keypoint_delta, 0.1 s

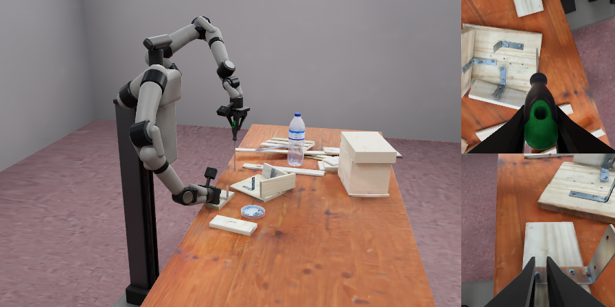R -58 809 1729, 38 34 86, 91 2 -40, 10. L 24 564 1874, 0 100 0, -79 0 62, 24. Camera 847, 0 34 94, 100 0 0

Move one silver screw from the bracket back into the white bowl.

R497502500495500501503500498 L500500500509500493491500507
